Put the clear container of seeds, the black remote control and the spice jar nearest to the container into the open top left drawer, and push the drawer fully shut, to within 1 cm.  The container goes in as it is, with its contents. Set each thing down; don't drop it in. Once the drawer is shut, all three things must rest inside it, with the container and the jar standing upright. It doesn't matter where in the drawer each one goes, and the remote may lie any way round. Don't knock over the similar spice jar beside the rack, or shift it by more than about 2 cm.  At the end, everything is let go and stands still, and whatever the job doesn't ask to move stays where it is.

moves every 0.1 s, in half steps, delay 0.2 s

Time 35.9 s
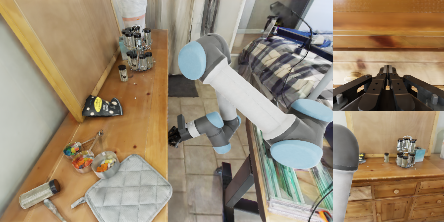C544 R498671375419559501501500600001

R605444497498500452540
R579460498501500465540
R550478498501500480540
R528488500500500490540
R516496501501502494532
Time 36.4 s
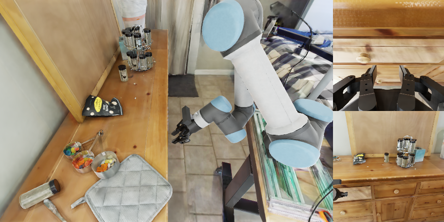C544 R512663374436577500500500600047

R509498503500502498518
R507500503500502498505
R504500501
hold
hold
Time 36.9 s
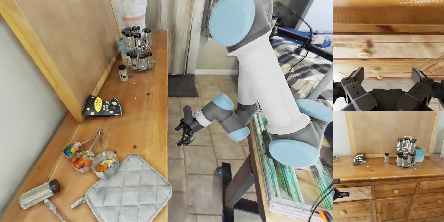C544 R515662374438579500501500600085

hold
hold
hold
hold
hold
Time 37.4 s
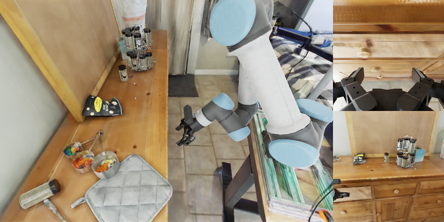C544 R515662374439579501501500600085

hold
hold
hold
hold
hold
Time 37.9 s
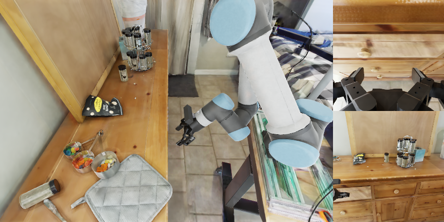C544 R515662374438579501501500600085

hold
hold
hold
